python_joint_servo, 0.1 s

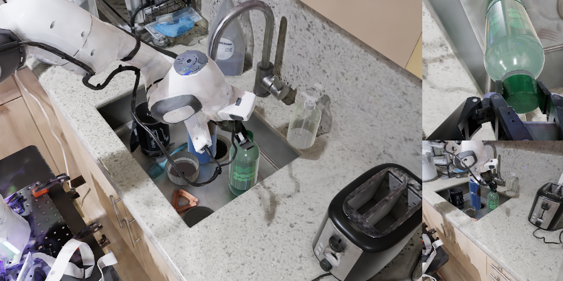R joints -9 18 -11 -123 9 166 -9, 637 -232 82, 40 -15 -91, 34 94 0, 42. Camera 112 -736 969, 39 49 -78, 78 -62 0
arm.servo_j([-0.152, 0.316, -0.189, -2.141, 0.162, 2.898, -0.149])
arm.gripper.move(0.042)

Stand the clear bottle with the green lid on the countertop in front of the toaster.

arm.servo_j([-0.127, 0.254, -0.218, -2.136, 0.125, 2.832, -0.119])
arm.gripper.move(0.002)
